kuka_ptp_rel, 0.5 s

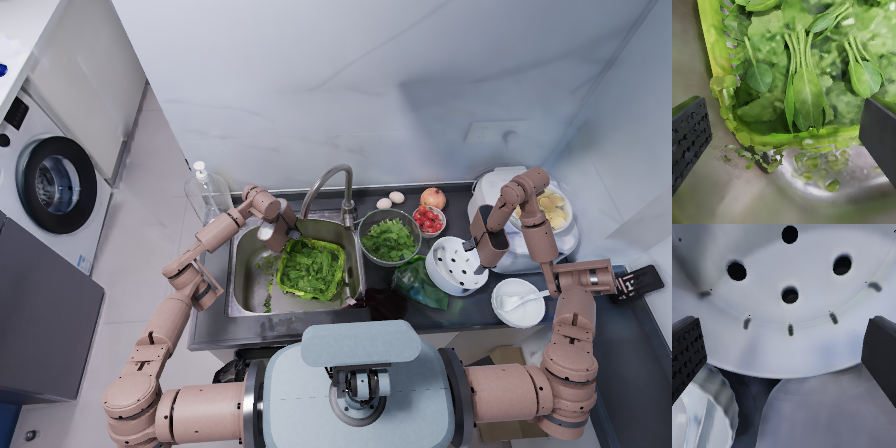R joints -40 54 70 -98 56 134 -62, 411 -420 305, -5 -2 -100, 100 2 -5, 82. L joints -145 -90 152 -56 -57 79 70, 562 151 189, 1 -26 -96, -90 42 -13, 80. Camera -80 39 1374, 52 -3 -86, -6 -100 0

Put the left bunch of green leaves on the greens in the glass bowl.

L: PTP_REL {A1 4.07, A2 -1.52, A3 -5.75, A4 1.88, A5 5.00, A6 -0.17, A7 3.78}
L: GRIP(69.6)
